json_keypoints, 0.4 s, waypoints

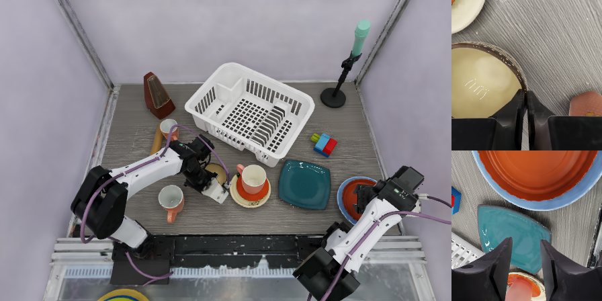R 127 -383 137, 32 -25 -92, -93 11 -35, 33. L 193 109 75, -15 -35 -93, -82 57 -9, 5. Camera -168 14 966, 50 2 -87, 0 -100 -2
{"right": {"points": [88.6, -353.8, 247.3, 151.6, -386.3, 146.9, 102.1, -380.2, 128.1]}, "left": {"points": [210.4, 150.6, 186.0, 182.8, 116.1, 73.8, 203.2, 101.8, 75.9]}}

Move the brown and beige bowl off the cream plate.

{"right": {"points": [88.6, -353.7, 247.3, 151.8, -386.2, 146.9, 101.8, -380.1, 127.9]}, "left": {"points": [214.8, 146.4, 205.6, 195.8, 105.6, 93.9, 211.9, 94.2, 97.1]}}
